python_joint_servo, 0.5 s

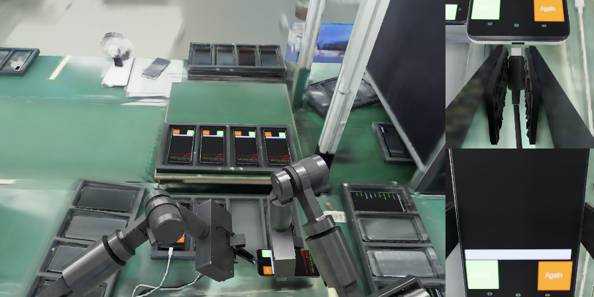R joints 146 -105 -110 -65 2 125 113, 471 -124 59, 1 -13 -99, -100 -2 0, 74. L joints -118 -96 143 -93 -38 78 27, 470 -41 70, 3 -64 -77, -100 -2 -2, 9. Camera 23 47 914, 71 -2 -71, 0 -100 3
right.servo_j([2.551, -1.831, -1.915, -1.135, 0.028, 2.176, 1.969])
right.gripper.move(0.074)
left.servo_j([-2.058, -1.681, 2.503, -1.627, -0.664, 1.364, 0.480])
left.gripper.move(0.009)

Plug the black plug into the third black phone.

right.servo_j([2.554, -1.825, -1.912, -1.132, 0.034, 2.176, 1.965])
right.gripper.move(0.062)
left.servo_j([-2.063, -1.711, 2.511, -1.590, -0.654, 1.350, 0.484])
left.gripper.move(0.000)
